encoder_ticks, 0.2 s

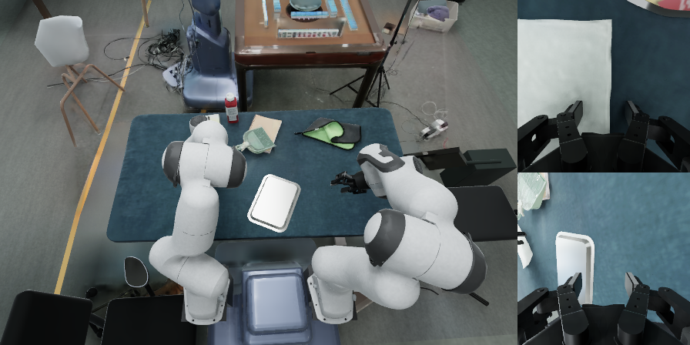R joints -5 -18 -21 -161 39 132 -81, 348 -295 161, 17 55 -82, -25 -78 -57, 55. L joints -28 31 28 -125 -30 150 -47, 548 271 17, 0 -1 -100, 42 -91 1, 54. Camera -157 41 1217, 48 0 -88, 0 -100 0
1994,1840,1813,215,2497,3548,1121,55,1726,2400,2367,621,1711,3755,1515,54

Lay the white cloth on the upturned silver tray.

1994,1840,1813,215,2497,3548,1121,55,1725,2400,2368,621,1713,3754,1515,50
